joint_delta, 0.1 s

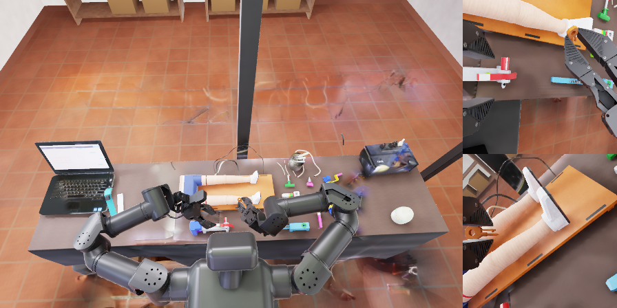R joints -99 -51 103 -144 60 -41 78, 376 -74 170, 71 20 -68, -62 62 -47, 18. L joints -79 69 -78 -135 63 53 -37, 303 72 148, -8 -59 -80, -99 -3 13, 55. Camera -82 -1 1339, 53 -2 -84, -4 -100 0

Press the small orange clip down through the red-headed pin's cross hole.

R500500500500500500500487 L468433461612569506477501
